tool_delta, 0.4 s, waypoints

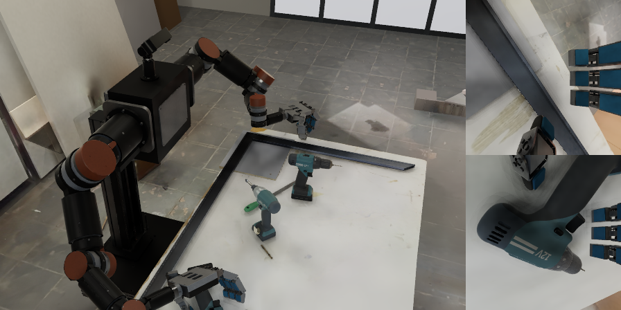R -88 1265 997, 21 92 -34, -96 13 -24, 102, tips -101 -46 146, -139 -167 143, -111 -185 140, -81 -200 138. L 341 1212 1942, 3 100 3, 41 -4 91, 40, tips -101 63 137, -101 119 137, -74 133 134, -43 141 126. Camera 1294, 0 56 83, 100 0 0

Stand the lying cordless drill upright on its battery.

R497500504500499500499t500500500i500500500m500501500r501501500 L500500500500500500502t500500500i500500500m500500500r500499500
